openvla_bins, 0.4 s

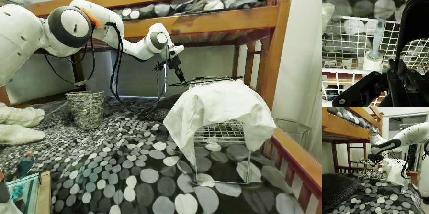R 138 -129 899, 49 83 26, 8 -34 94, 6. Camera 514, -4 -96 -29

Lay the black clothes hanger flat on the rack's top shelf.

129 128 129 129 128 128 90
